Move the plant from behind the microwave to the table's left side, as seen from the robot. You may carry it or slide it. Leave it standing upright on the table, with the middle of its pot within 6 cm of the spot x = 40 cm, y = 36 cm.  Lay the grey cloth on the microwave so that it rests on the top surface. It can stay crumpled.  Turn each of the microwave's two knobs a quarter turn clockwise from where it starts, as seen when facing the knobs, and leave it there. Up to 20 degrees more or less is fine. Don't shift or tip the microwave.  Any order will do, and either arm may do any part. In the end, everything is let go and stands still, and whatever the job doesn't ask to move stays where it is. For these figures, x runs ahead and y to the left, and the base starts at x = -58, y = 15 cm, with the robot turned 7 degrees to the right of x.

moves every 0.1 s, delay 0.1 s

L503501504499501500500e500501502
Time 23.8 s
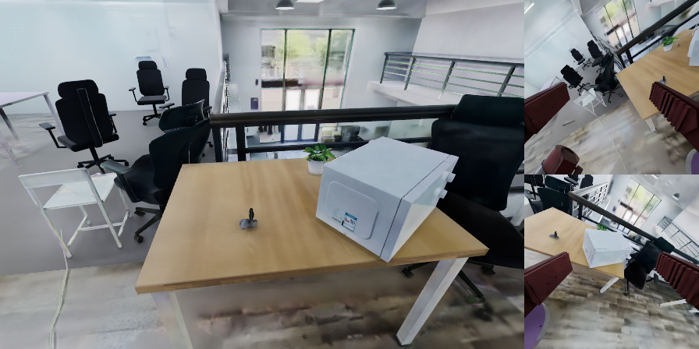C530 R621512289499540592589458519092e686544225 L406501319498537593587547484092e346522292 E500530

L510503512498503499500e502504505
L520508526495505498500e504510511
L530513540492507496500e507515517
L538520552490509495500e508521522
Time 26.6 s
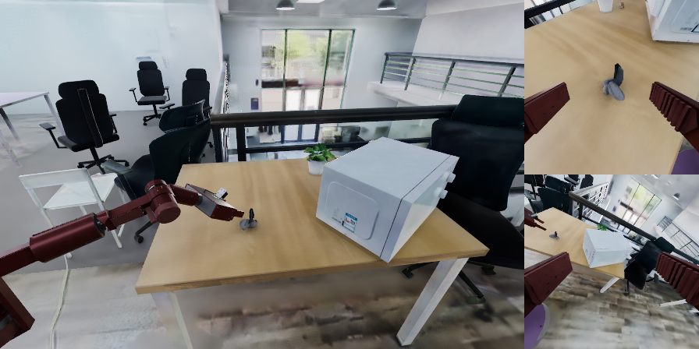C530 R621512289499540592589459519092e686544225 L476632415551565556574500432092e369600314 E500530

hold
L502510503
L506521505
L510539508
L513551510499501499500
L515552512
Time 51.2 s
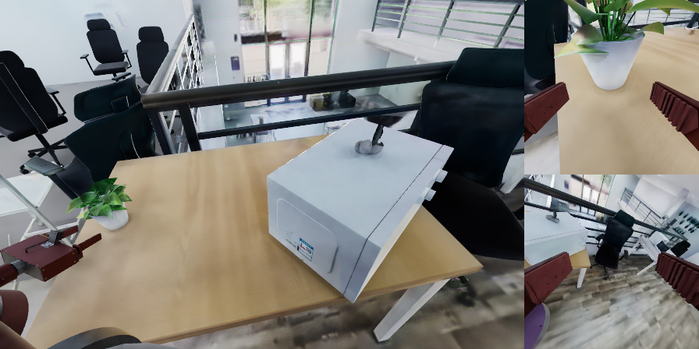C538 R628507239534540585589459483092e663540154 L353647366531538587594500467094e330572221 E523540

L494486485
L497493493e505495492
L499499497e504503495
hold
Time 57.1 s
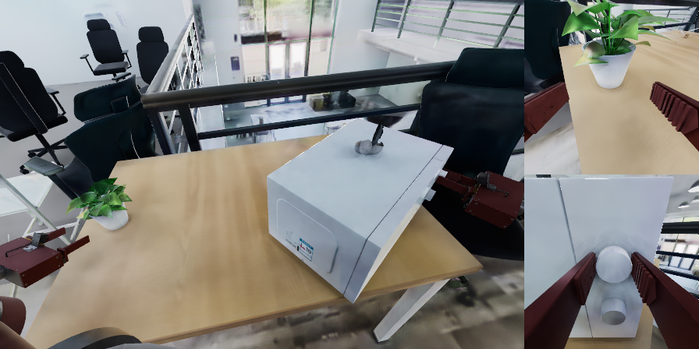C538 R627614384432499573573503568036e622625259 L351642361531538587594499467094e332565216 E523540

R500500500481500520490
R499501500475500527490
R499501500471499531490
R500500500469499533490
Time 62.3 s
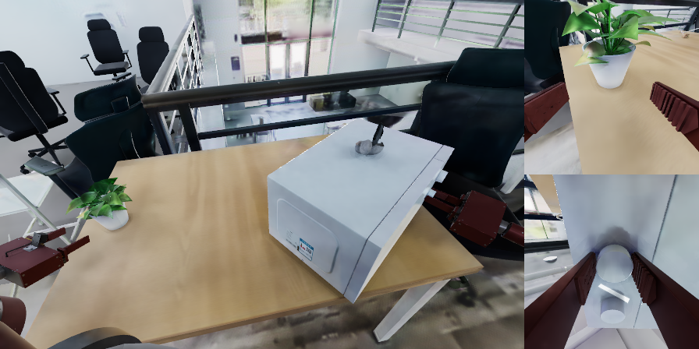C538 R627634384431500573427501431036e621624260 L351642361531538587594499467094e332565216 E523540

hold
hold
R500500500500500500527
R500500500500500500527
R500500500500500500520
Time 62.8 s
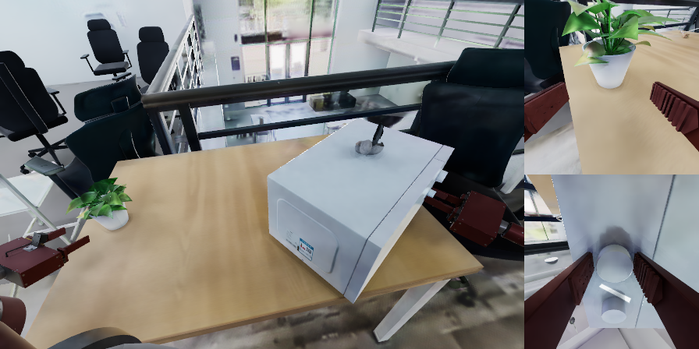C538 R627634384431499573427500431052e621624260 L351642361531538587594499467094e332565216 E523540

hold
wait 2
R508500492
R516500483
R526501474
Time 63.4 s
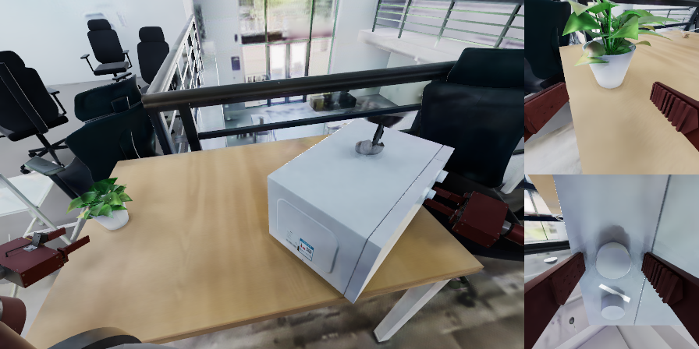C538 R629633382431500572428500431062e622624259 L351642361531538587594499467094e332565216 E523540

R531502468
R527501473
R519501480
R510500490
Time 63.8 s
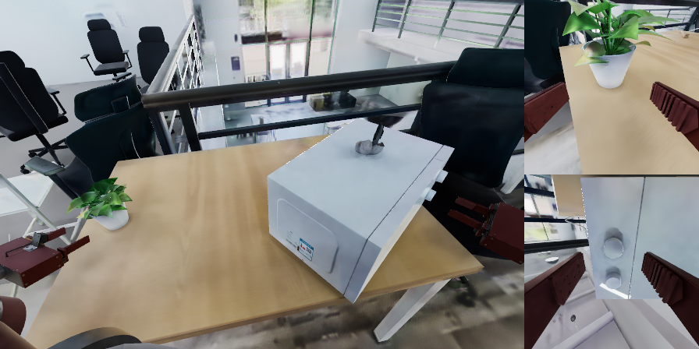C538 R640634371431500572428500431062e626626254 L351642361531538587594499467094e332565216 E523540

R503501497
hold
hold
hold
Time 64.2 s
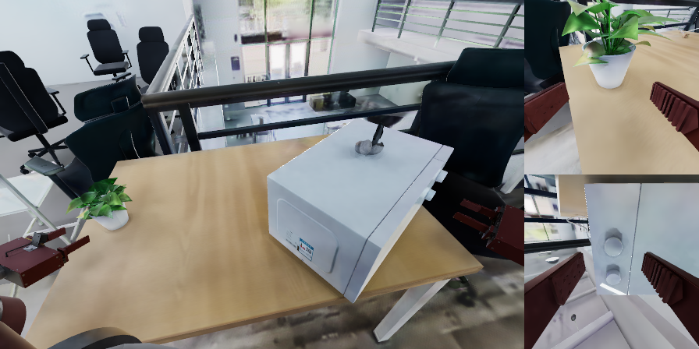C538 R641634369431500573427500431062e627626253 L351642361531538587594499467094e332565216 E523540

hold
hold
hold
hold
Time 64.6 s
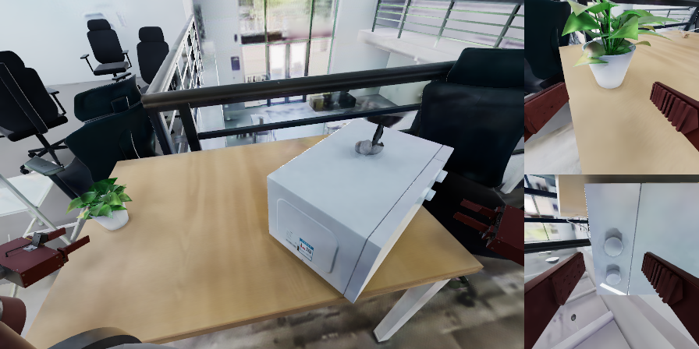C538 R641634369431500573427500431062e627626253 L351642361531538587594499467094e332565216 E523540

hold
hold
hold
hold
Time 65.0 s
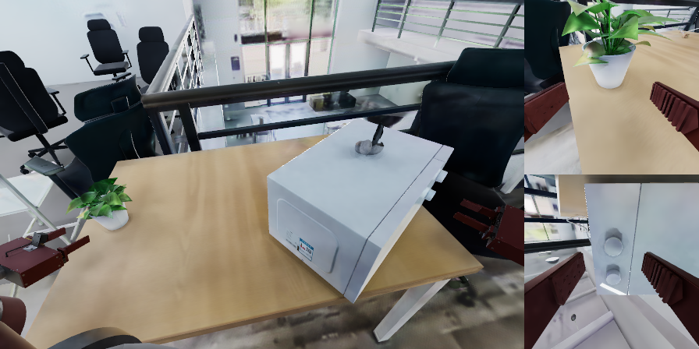C538 R641634369431500573427500431062e627626253 L351642361531538587594499467094e332565216 E523540

hold
hold
hold
hold
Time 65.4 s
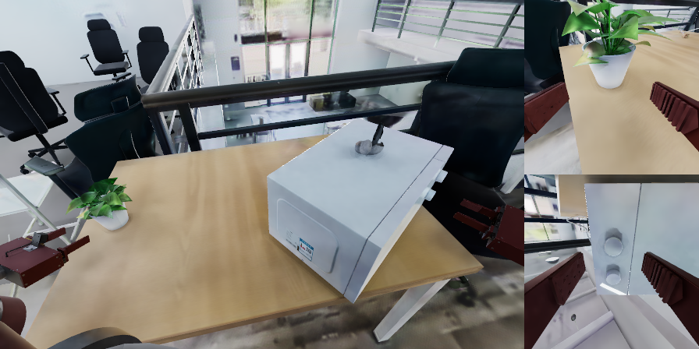C538 R641634369431500573427500431062e627626253 L351642361531538587594499467094e332565216 E523540

done
